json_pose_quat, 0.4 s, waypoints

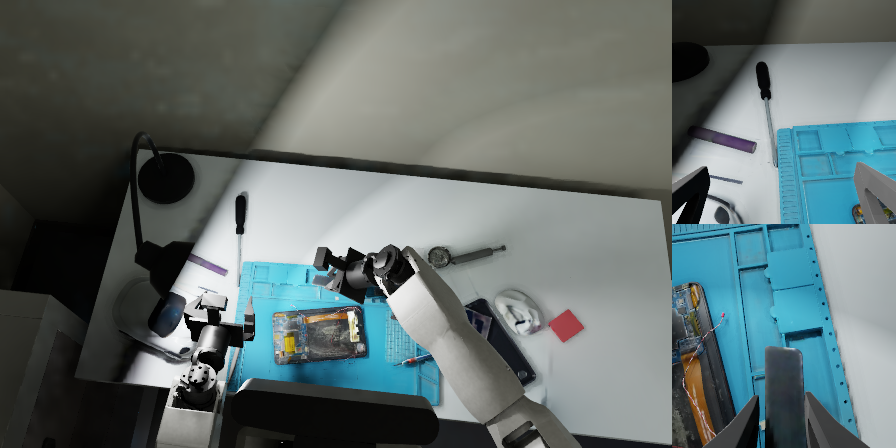R 522 34 65, 7 60 -80, 99 -13 0, 28. L 437 236 135, 91 -3 -40, -3 -100 -1, 89. Camera 70 -1 1326, 42 3 -91, 10 -99 2
{"right": {"position": [0.522, 0.034, 0.065], "rotation": [0.212, -0.711, -0.626, -0.239], "gripper": 0.028}, "left": {"position": [0.437, 0.236, 0.135], "rotation": [0.005, 0.837, -0.017, 0.546], "gripper": 0.089}}

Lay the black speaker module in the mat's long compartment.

{"right": {"position": [0.516, 0.086, 0.070], "rotation": [0.226, -0.683, -0.654, -0.233], "gripper": 0.021}}
